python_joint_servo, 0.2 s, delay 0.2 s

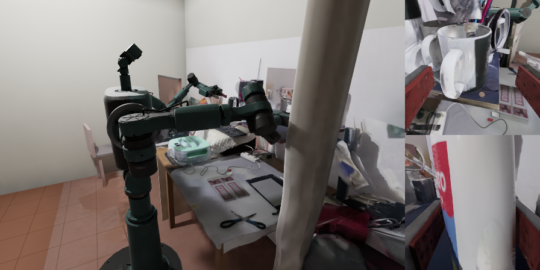R joints 4 77 133 64 -26 -43 -27, 755 -175 422, 96 26 -1, 26 -96 0, 42. L joints -145 -75 86 -76 -83 93 48, 594 319 443, 28 -94 -21, -96 -29 0, 62. Camera -37 -916 680, 35 87 -34, 93 -37 0
right.servo_j([0.070, 1.341, 2.315, 1.113, -0.452, -0.759, -0.465])
right.gripper.move(0.042)
left.servo_j([-2.531, -1.311, 1.501, -1.318, -1.451, 1.622, 0.840])
left.gripper.move(0.062)

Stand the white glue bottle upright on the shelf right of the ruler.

right.servo_j([0.020, 1.348, 2.317, 1.076, -0.486, -0.779, -0.443])
right.gripper.move(0.000)
left.servo_j([-2.549, -1.305, 1.499, -1.235, -1.449, 1.618, 0.907])
